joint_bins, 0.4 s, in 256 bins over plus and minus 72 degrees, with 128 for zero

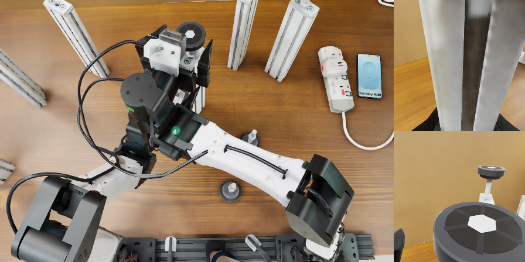R joints 57 112 92 19 81 -1, 397 53 358, 91 -40 -1, -40 -91 5, 94. L joints -22 90 29 49 13 2, 381 50 177, 80 -57 -19, -58 -81 0, 30. Camera 28 32 911, 31 1 -95, -2 -100 -2

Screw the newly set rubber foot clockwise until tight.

118 101 97 132 64 128 254 128 128 128 128 128 128 38
